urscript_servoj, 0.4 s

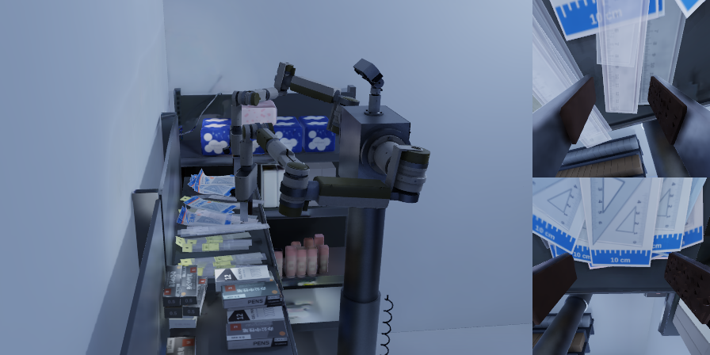R joints 13 48 -102 -80 -97 -119, 466 -305 72, 1 -1 -100, 0 -100 1, 83. L joints -8 82 -86 -98 91 -59, 453 68 31, 1 0 -100, -33 -95 0, 50. Camera 566 1774 793, -10 -93 -34, -99 11 0
servoj([0.2265, 0.8399, -1.7850, -1.3913, -1.6855, -2.0830]) # right
rq_move(2) # right
servoj([-0.1450, 1.4259, -1.5069, -1.7064, 1.5961, -1.0348]) # left
rq_move(103) # left

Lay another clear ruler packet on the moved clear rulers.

rq_move(0) # right
servoj([-0.1359, 1.4274, -1.5030, -1.7004, 1.5952, -1.0319]) # left
rq_move(107) # left
